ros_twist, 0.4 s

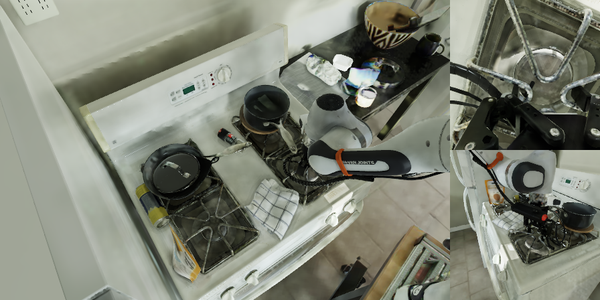R 534 -85 22, -3 -4 -100, -18 98 -4, 77. Camera 360 491 950, 39 -38 -84, -70 -71 0

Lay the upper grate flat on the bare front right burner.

twist: {linear: {x: 0.001, y: -0.001, z: 0.001}, angular: {x: 0.02, y: 0.00, z: 0.00}}
gripper: {position: 0.088}
